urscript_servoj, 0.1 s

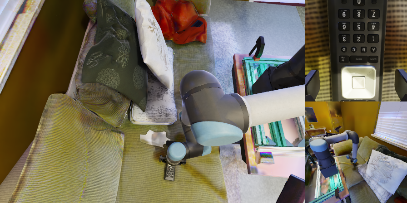R joints -163 -1 97 -186 -90 111, 422 269 21, 0 0 -100, -100 7 0, 74. Camera 507 462 1154, 4 -45 -89, -100 -8 0
servoj([-2.8509, -0.0106, 1.6901, -3.2519, -1.5700, 1.9307])
rq_move(33)

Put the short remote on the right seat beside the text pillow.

servoj([-2.8538, 0.0075, 1.6728, -3.2525, -1.5700, 1.9286])
rq_move(45)
